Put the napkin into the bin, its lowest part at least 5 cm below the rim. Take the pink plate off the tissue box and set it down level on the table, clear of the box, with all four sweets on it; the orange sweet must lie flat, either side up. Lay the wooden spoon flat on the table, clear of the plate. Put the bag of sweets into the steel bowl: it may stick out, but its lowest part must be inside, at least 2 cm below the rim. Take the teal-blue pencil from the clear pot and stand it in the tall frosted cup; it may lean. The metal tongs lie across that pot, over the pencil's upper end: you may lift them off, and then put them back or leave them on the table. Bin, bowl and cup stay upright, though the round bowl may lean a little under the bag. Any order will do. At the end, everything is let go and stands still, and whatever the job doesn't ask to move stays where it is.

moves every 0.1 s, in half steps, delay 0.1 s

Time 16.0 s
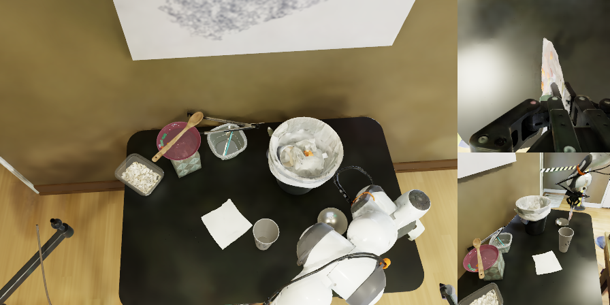C563 R648864356499600503515498599009e571733295

R497476568494478499491
R497472577494476499491
R498476560494480498491
R497474562494478498491
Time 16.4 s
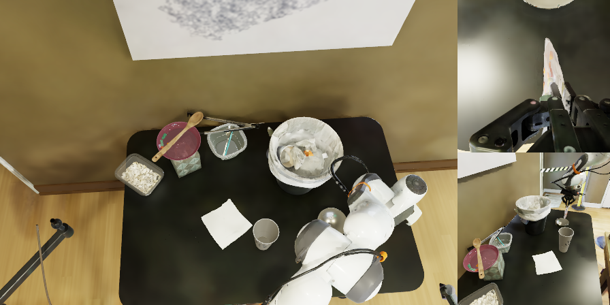C563 R647861367499600502507498600009e570735298

R495470563494476498491
R493462573494472498491
R495468557494478498491
R485446559494470498491
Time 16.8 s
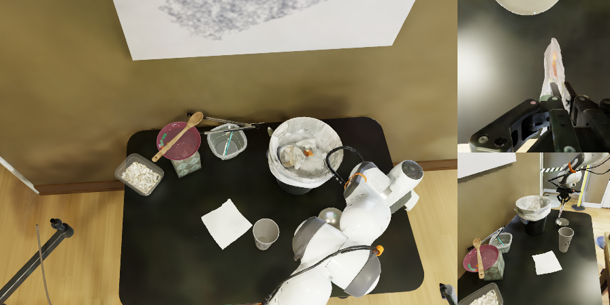C563 R644857377499600502497497600009e569737300

R475426563494462498491
R458400526494458498491
R447384486494460498491
R436400446494464498491
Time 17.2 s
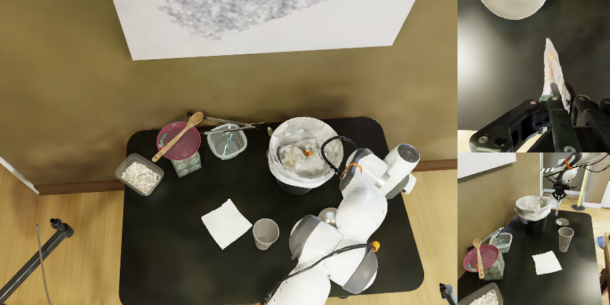C563 R640848386498600502481498598009e567736301

R426420420494466498491
R414442406494468498491
R427464421494476498491
R424488428497478497491
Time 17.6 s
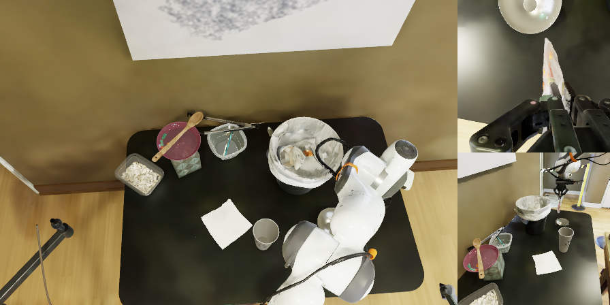C563 R632838381498600501467499594009e562727295

R427504436498478495491
R428514439498476495491
R435514444500478496491
R444510452501482494491
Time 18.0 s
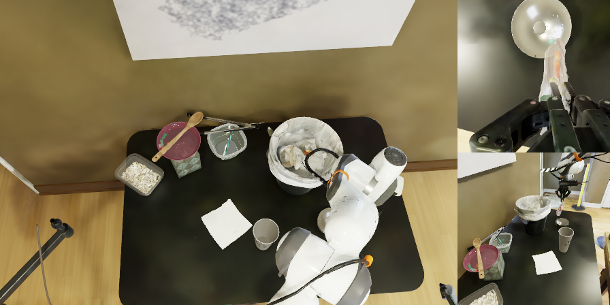C563 R622839374497600499459500591009e557722289

R455506459501484494491
R463502464501486492491
R471498470503488493491
R477496473502490494491
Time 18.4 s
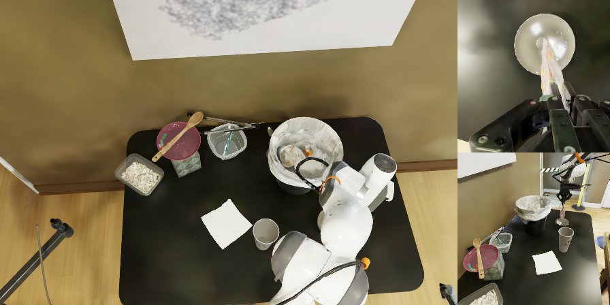C563 R615843370497600499454500589009e555720287

R481494474502490494491
R482494477502490494491
R481494479502490494491
R481494479501492494491
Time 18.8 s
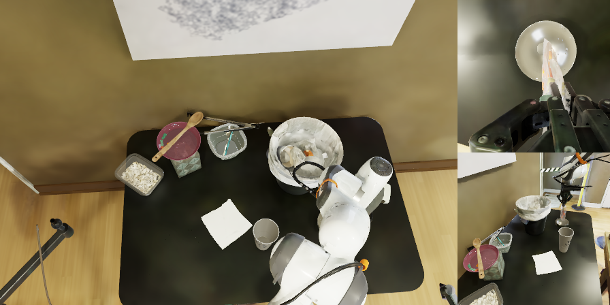C563 R613844368497600499452500588009e554719286

R486492483501492494491
R491488485503494493491
R495486487503494493491
R497486486502494494491
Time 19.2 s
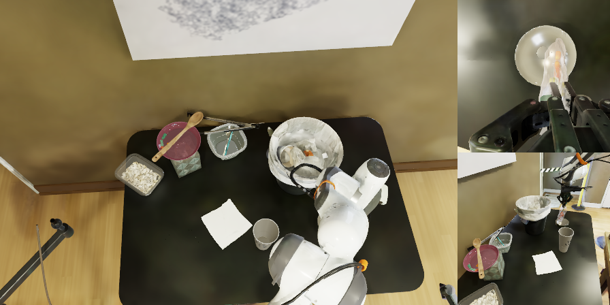C563 R611845368497600499451500587009e553718285

R497486486501494494491
R497486486501494494491
R497488488502496494491
R497490492
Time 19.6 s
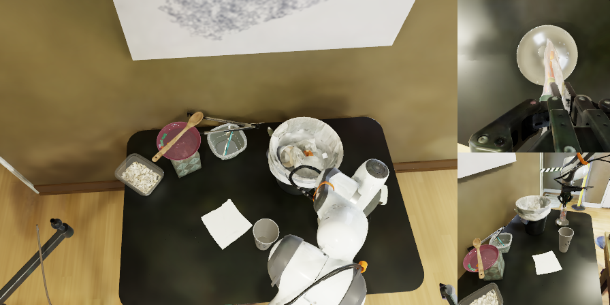C563 R611844367498600499450500586009e552718284

R498494495
hold
hold
R504504502
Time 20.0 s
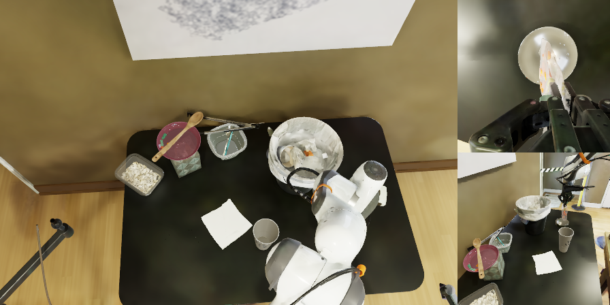C563 R610843366500600500449500586009e551716282

R504504502
R503504503
R503504503
R503504503
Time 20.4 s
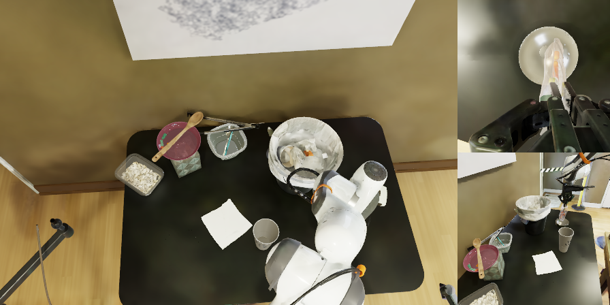C563 R611843365500600500449500586009e551716282

R503504503
R503504503
R503504503
R503502503
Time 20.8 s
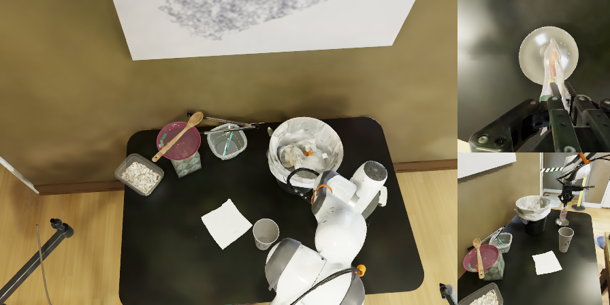C563 R611843365500600500449500586009e551716282

R503502503
R503500503
R503500503
R502498505
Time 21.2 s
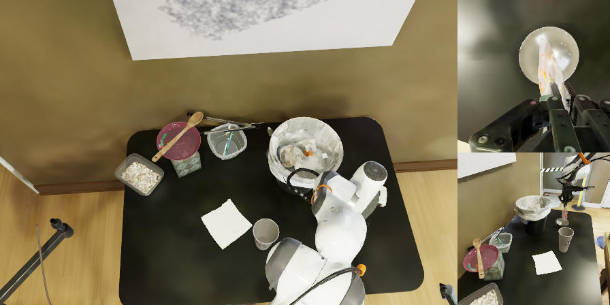C563 R611843365500600500449500586009e551717283

R502498505
R501498503
R500530500
R500560496
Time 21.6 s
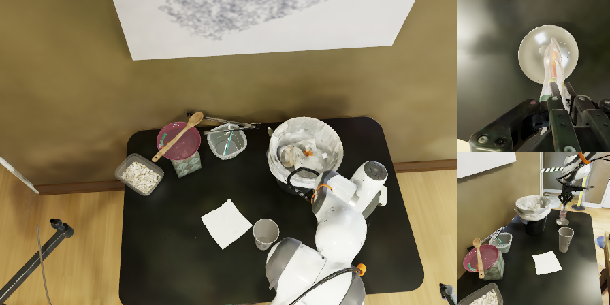C563 R611843366500600500449500586009e552717283

R500558496
R498574490
R497582486
R497562488
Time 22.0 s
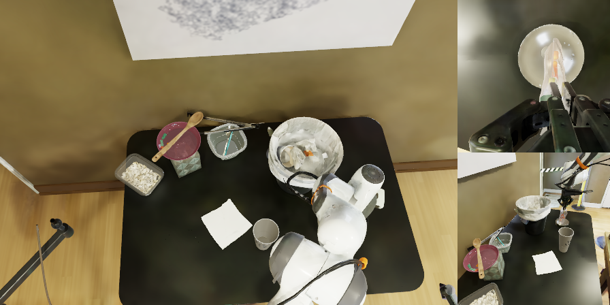C563 R612852366500600499449501586009e554720287

R496560485
R498558484
R497562486
R494566489
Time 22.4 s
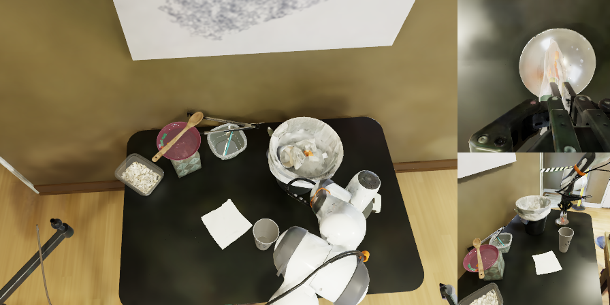C563 R612862365500600499448501586009e557723291

R493550491
R488544497
R487536505
R485530509
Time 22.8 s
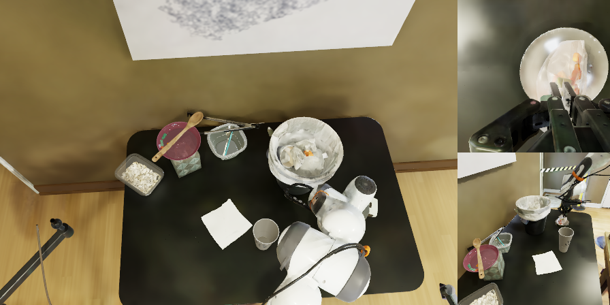C563 R612870364501600498448502586009e559726295

R484520511
R484518513
R485514515
R487516516
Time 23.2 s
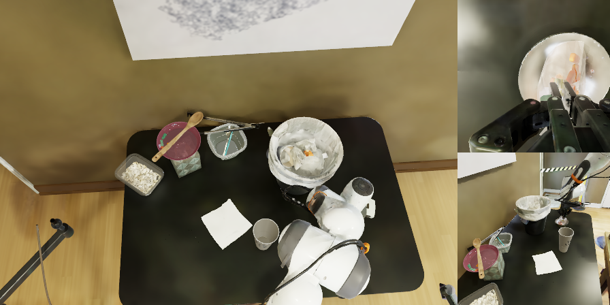C563 R611873365501600499448502585009e560728297

R486516518
R486518518
R484518517
R486514513501506503491
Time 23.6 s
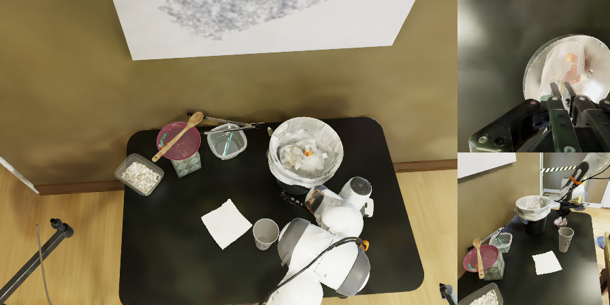C563 R611875366501600499447502585009e560729299

R487510510501506503491
R490504509501506503514
R491502505501506503500
R491500505501506503510
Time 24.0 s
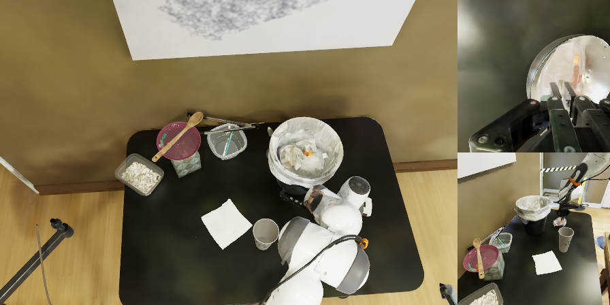C563 R610877367501600499447502585019e561730300

R490500502501506503500
R490500502501506503500
R493500501
R496500500
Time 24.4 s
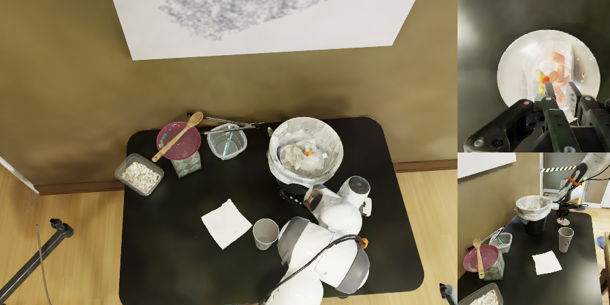C563 R610877368500600499448501586019e561731300

hold
hold
hold
hold
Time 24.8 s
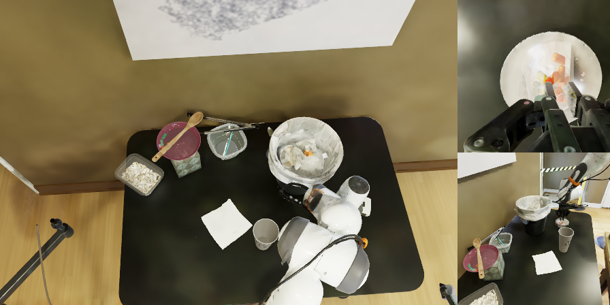C563 R609877368500600499449501586019e561731300

hold
R500500496500500500507
R499500497500500500507
R499500497500500500505
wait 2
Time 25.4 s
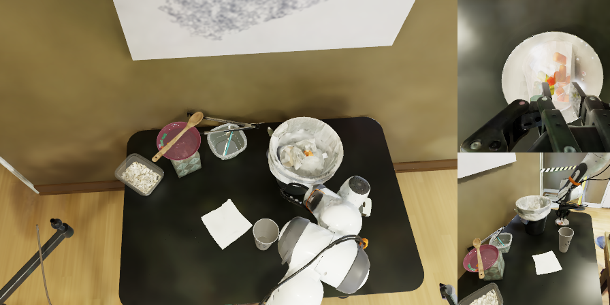C563 R609877368500600499449500586027e560730299

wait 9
R500464500
R498428499500498500500
R472398494
R443376486499494502500
R415398481497494501500
R396430475
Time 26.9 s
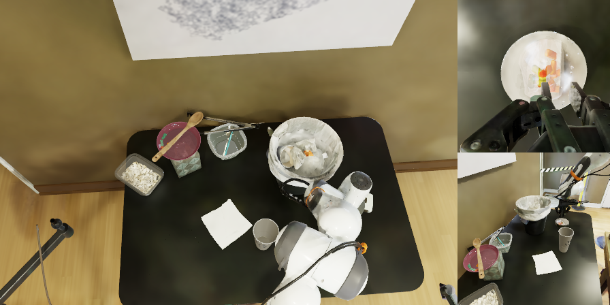C563 R607866369499600501449499586027e557725295

R388462471
R414482472
R420490479496496498500
R422488488
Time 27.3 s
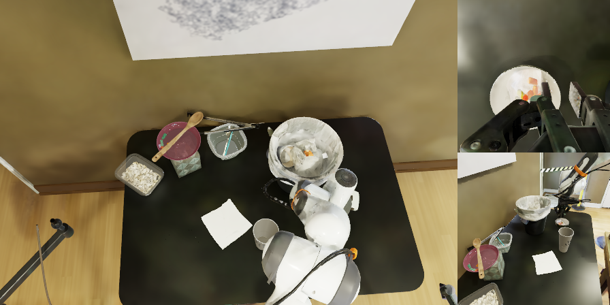C563 R591860367498600500447499585027e550719289

R415488496
R431486499
R430486507502498494500
R428488510502498494500
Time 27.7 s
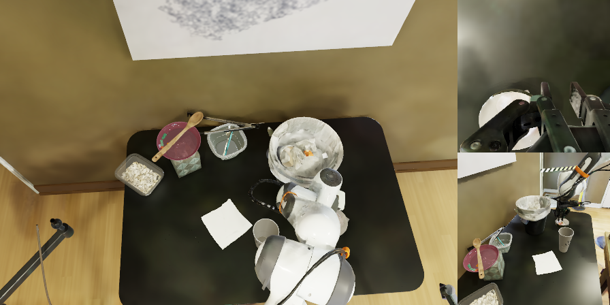C563 R579860367497600498446500584027e546717287

R419488515502496494500
R435490514
R433490519502498496506
R432492525502498496506
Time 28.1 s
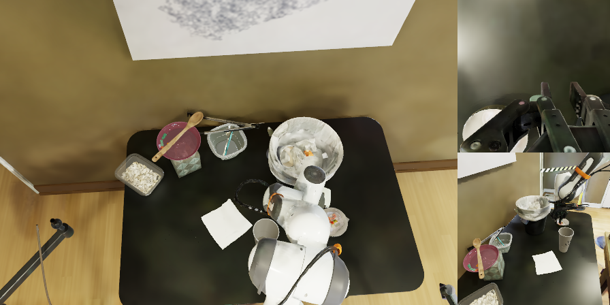C563 R568860369498600498445500584028e542717287

R425494533
R440494529
R439496535
R439500541503498497500
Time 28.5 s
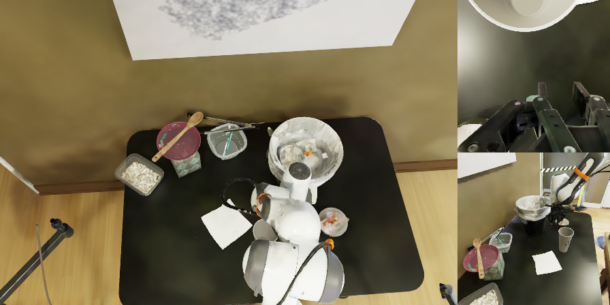C563 R556860372498600498445500583033e540716288

R430502551
R443504545
R438510547502496496507
R435514546502496496507
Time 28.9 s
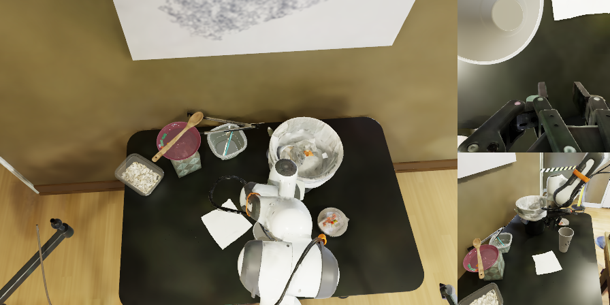C563 R546860376498600499444500583034e537717289

R423518547
R438516543
R435518540
R431520538
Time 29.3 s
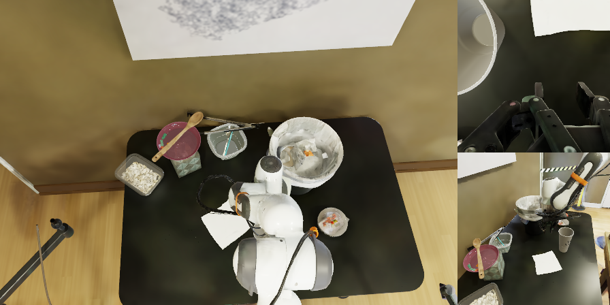C563 R535861379498600499443500582040e535718292

R421522538502498496500
R436518533
R430520531
R427522527501496498500
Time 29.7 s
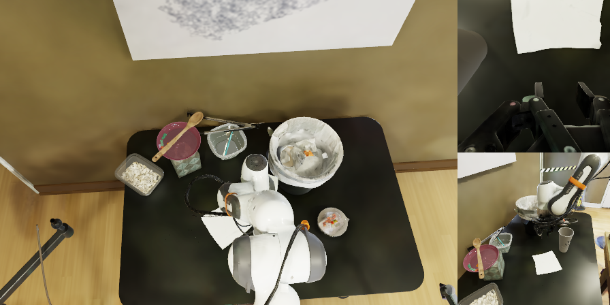C563 R524863381499600499442500582040e532720295

R418526528
R434522526
R431526525
R427528523
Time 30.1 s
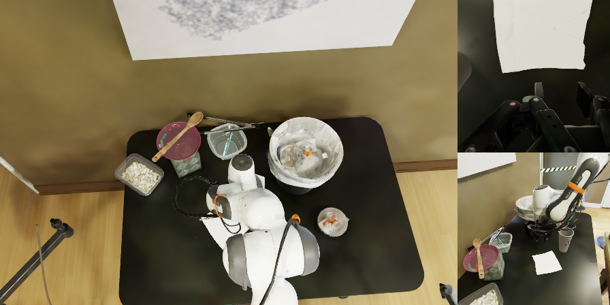C563 R512866382498600498441501581040e529722298

R417532521503498497500
R433528519
R436542518
R444552519503498497500
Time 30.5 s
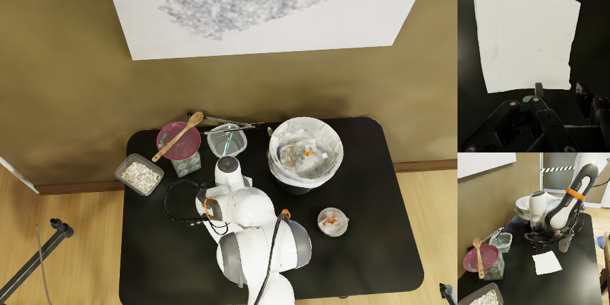C563 R501870382499600498441500580040e525724301

R447560521
R454558521502496496500
R469556521
R485550524
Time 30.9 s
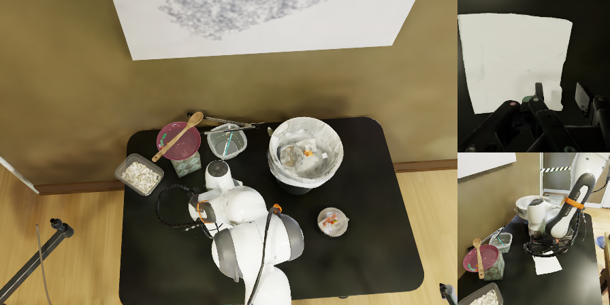C563 R493876381499600498440501580040e522728305

R496544524
R500540524
R500534524
R499530522
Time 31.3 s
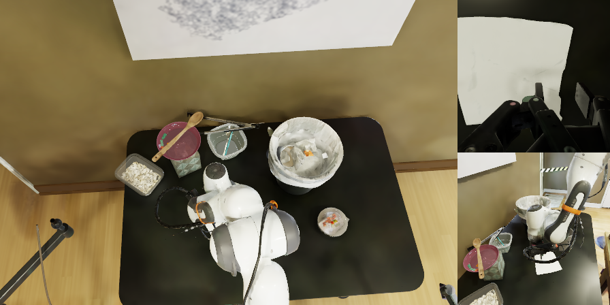C563 R492882381499600498439501579040e521731309

R498528521
R498526521
R498524521
R500520520
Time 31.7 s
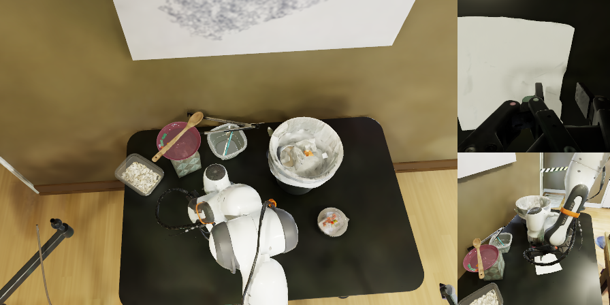C563 R492885382498600498439501580040e520733311

R500514520
R500510520
R500508520
R501508518
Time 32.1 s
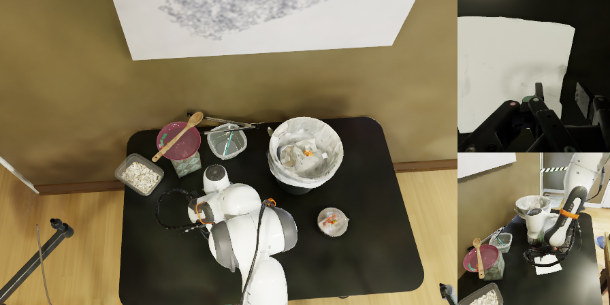C563 R492886382498600498439501580040e520734311

R501508518
R500508515
R500506511
R499504506
